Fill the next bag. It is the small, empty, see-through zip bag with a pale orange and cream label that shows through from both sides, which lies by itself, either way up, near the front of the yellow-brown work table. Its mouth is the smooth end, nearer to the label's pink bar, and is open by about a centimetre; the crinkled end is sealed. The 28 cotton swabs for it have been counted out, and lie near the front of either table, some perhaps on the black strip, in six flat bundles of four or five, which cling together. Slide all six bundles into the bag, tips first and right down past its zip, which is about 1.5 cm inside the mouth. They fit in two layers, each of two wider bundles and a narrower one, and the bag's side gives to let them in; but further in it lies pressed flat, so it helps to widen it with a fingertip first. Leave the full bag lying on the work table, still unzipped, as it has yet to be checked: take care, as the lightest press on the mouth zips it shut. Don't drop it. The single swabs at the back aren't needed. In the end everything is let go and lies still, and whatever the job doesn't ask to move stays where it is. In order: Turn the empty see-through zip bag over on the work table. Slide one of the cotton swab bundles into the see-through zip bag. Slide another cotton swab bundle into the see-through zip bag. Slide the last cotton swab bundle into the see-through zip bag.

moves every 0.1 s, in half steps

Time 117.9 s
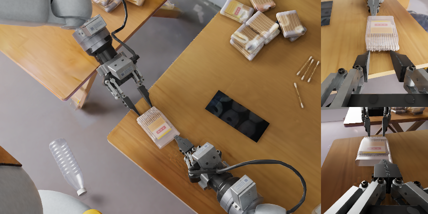C568 R511744332440529574578500563006e531671206 L493746349556549433423500436036e379659375

R543466451500500500532 L486484514
R546450449502500499523 L476464531
R546440446502500499507e510458447 L471446540
R548442442e506458448 L467438548
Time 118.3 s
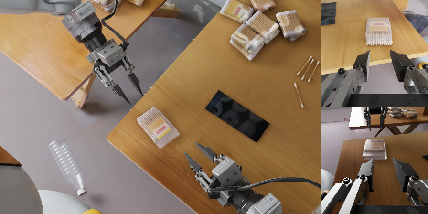C568 R520735322440530574578500563034e533664198 L486740356556549433423499436036e374655377

R547448444 L468440545
R535464458 L479452534
R524476472 L488466523e479494497
R510486487 L497482505e488502495
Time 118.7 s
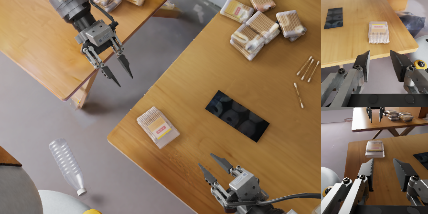C568 R526729314440530574578500563034e535658192 L482732362556549433423500436036e369651377

R505494493 L502492499
R500496497 L502496496
R502496499 L503496497
R503496497 L503496497
R503496497 L502496499
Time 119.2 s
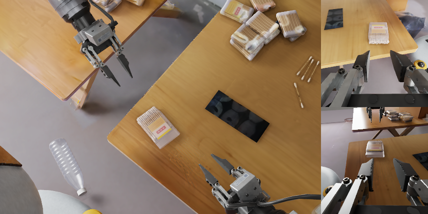C568 R526728314440530574578500563034e535657192 L482732362556549433423500436036e368651377

R502496499
hold
hold
hold
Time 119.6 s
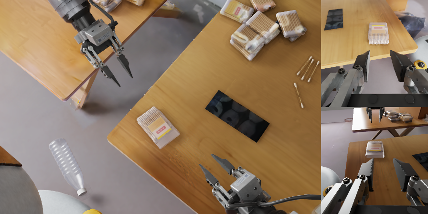C568 R526728314440529574578500563034e535657192 L482732362556549433423500436036e368651377

hold
hold
hold
hold
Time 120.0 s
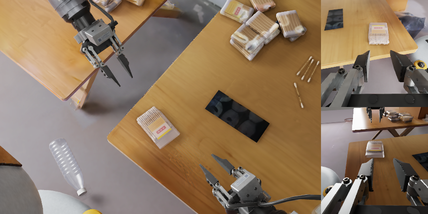C568 R526728314440529574578500563034e535657192 L482732362556549433423500436036e368651377

hold
hold
hold
hold
